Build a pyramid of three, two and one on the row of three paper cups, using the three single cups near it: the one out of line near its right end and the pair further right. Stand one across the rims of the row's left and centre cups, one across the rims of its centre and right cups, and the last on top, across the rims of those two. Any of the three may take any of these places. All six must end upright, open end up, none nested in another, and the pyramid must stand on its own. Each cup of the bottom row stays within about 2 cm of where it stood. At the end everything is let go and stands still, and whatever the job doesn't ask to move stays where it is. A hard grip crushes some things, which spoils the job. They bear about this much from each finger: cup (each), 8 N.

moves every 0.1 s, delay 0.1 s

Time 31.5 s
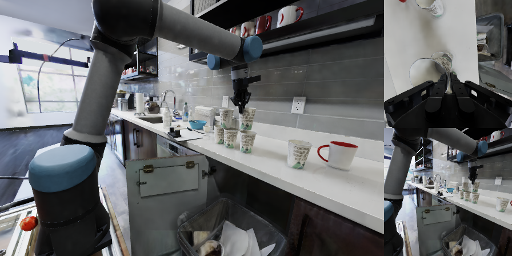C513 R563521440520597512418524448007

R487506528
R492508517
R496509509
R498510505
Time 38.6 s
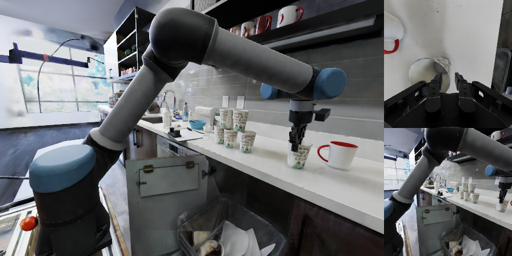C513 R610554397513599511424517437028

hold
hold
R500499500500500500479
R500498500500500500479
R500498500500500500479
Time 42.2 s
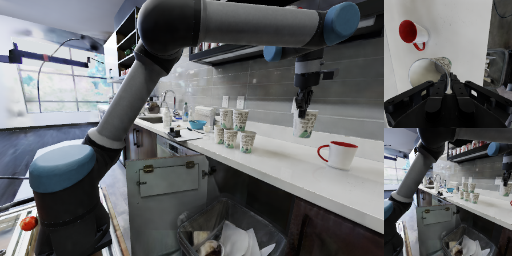C513 R611519397518597515426524437007

R481449519
R473434527
R462429538
R453429547
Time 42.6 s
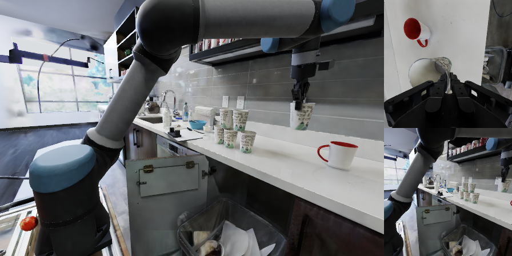C513 R606508402517597515425523437007

R442442557
R434455565
R427470571
R422481576
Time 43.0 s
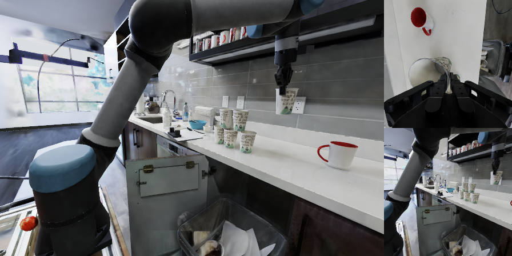C513 R595496414517597515426523437007

R420489577
R420493578
R423495574
R427496571
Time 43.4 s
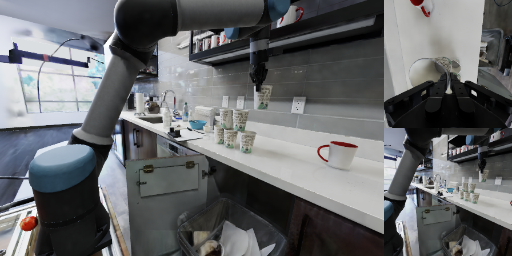C513 R574493435517597515426523437007

R435496563
R442497555500500500500
R453498544
R462499535
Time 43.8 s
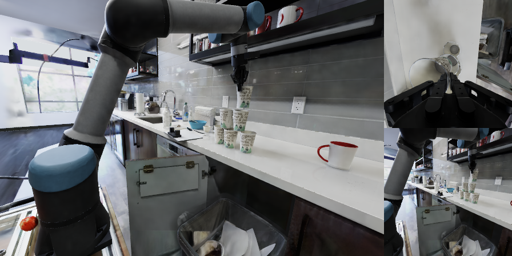C513 R559493450517597515426523437007

R473501524
R482503516
R489505509
R493506505
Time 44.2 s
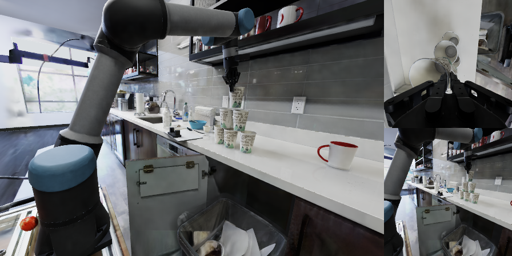C513 R553494456517597515425523437007

R496507502
R497507501
R498506500
R499505499
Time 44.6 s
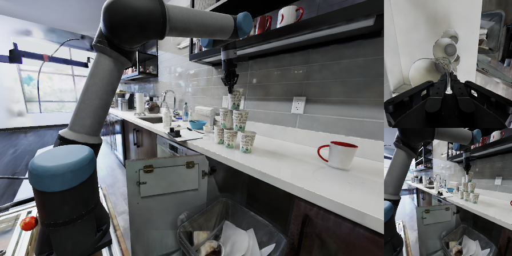C513 R552496457517597515425522437007

R499503499
hold
hold
R499498499
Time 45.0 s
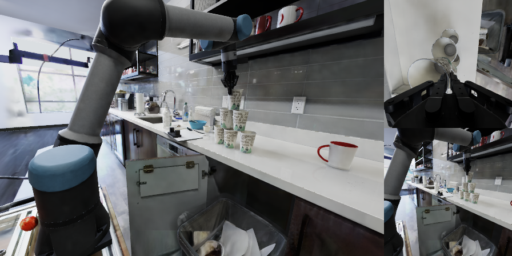C513 R552498457517597515425522437007

R499498499
R499498499
hold
hold
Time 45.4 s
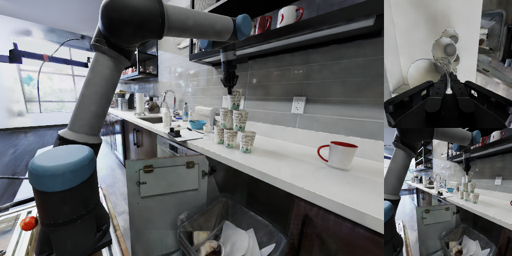C513 R552497457518597515426523437007

hold
hold
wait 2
R501500500500500500521
R501500500500500500521
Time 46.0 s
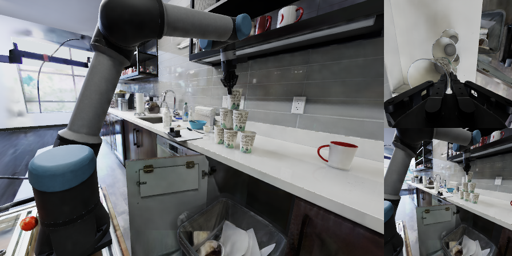C513 R552497457518597515426523437007

R500498500500500500521
R500495500500500500521
R498487498500500500508
R496479497
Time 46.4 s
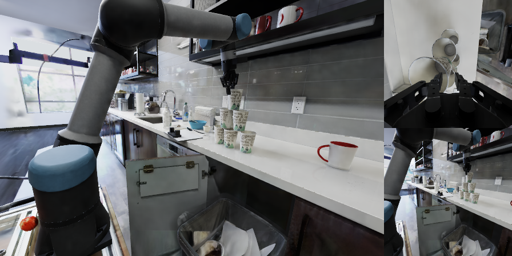C513 R552496457518597515426523437028

R495472495
R493467494
R489470490
R485474487
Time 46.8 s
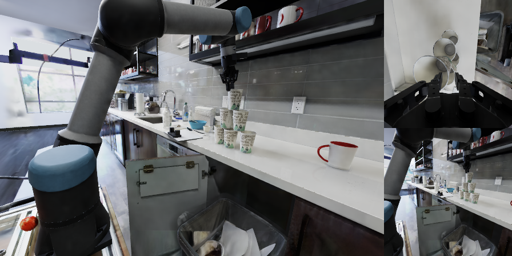C513 R551491456518597515426523437028

R475480478
R467485471
R460489465
R455491462
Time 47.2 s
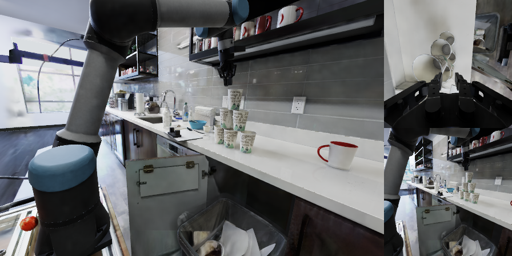C513 R544485450518597515426523437028

R459493466
R465495470
R475497479
R484498486
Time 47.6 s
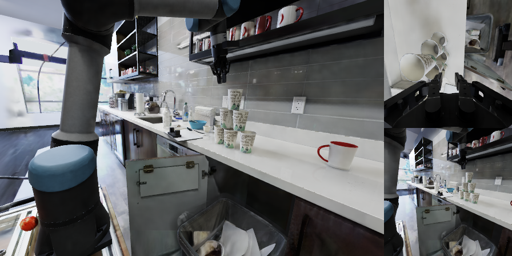C513 R535484443518597515426523437028

R491499492
R496500496
R498500498
hold
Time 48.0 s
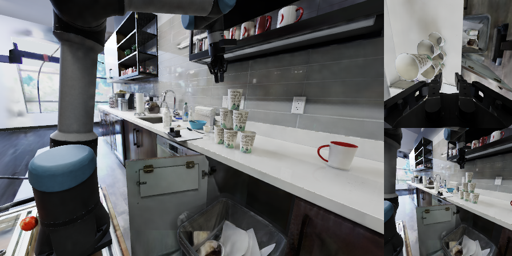C513 R533483441518597515426523437028

hold
hold
hold
hold
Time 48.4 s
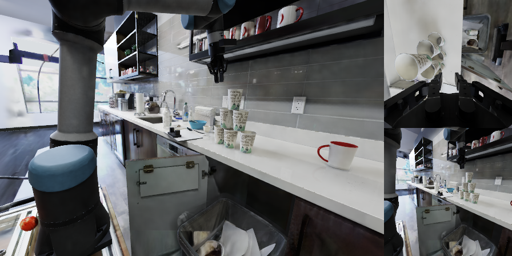C513 R532483440518597515426523437028

hold
hold
hold
hold
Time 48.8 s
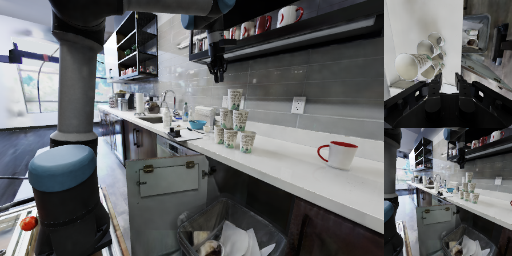C513 R532483440518597515426523437028

hold
hold
hold
hold
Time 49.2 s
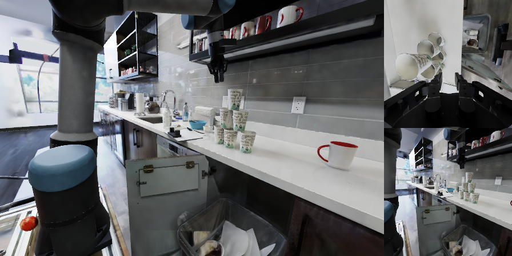C513 R533483441518597515426523437028

hold
hold
hold
hold
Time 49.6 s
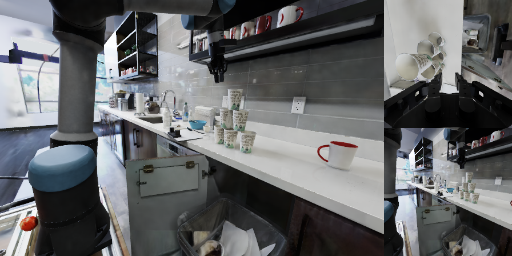C513 R533483441518597515426523437028

done
